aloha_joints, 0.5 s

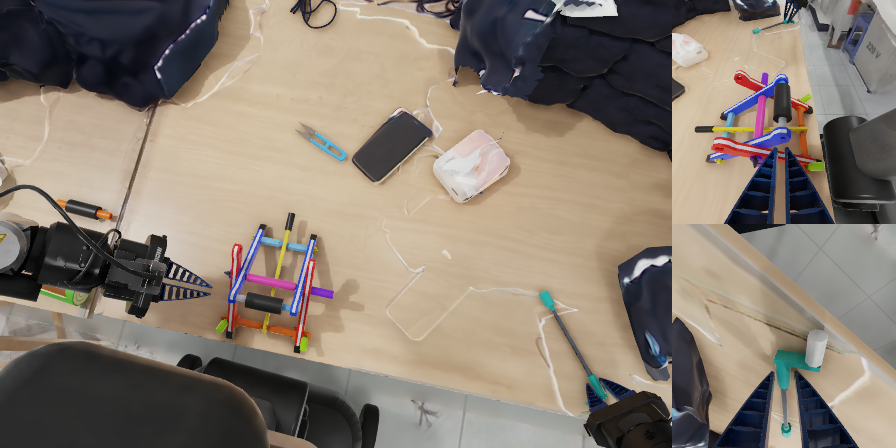R joints 10 -93 46 -72 -1 -24 135, 219 -591 19, 44 6 -90, -63 73 -26, 20. L joints 6 71 -22 -128 -68 -44 -11, 200 101 146, 5 -85 -52, -100 -6 0, 7. Camera 189 -120 911, 21 6 -98, 26 -97 0
[0.096, 1.234, -0.391, -2.227, -1.194, -0.775, -0.191, 0.07, 0.182, -1.622, 0.798, -1.259, -0.020, -0.424, 2.353, 0.20]

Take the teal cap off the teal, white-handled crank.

[0.096, 1.234, -0.391, -2.227, -1.194, -0.775, -0.191, 0.07, 0.260, -1.694, 0.749, -1.321, -0.104, -0.427, 2.309, 0.00]
